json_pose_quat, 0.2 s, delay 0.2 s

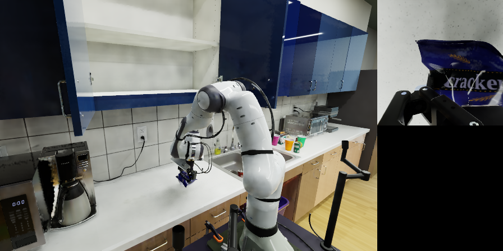R 555 -15 96, 20 4 -98, 96 20 20, 77. Camera -344 566 720, 81 -54 -24, -56 -83 0
{"arm": {"position": [0.555, -0.015, 0.096], "rotation": [0.066, 0.627, 0.773, 0.076], "gripper": 0.077}}

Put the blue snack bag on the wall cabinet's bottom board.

{"arm": {"position": [0.534, -0.014, 0.106], "rotation": [0.055, 0.633, 0.769, 0.069]}}
